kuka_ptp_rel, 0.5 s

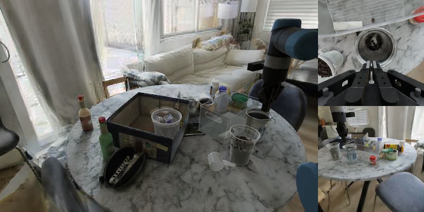R joints -224 -93 124 -120 -90 -35, 387 -192 167, -1 1 -100, -17 -99 -1, 4. Camera 107 520 520, 71 -53 -46, -61 -79 -3

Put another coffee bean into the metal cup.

PTP_REL {A1 0.15, A2 0.55, A3 -0.53, A4 -0.01, A5 0.00, A6 0.15}
GRIP(0.0)
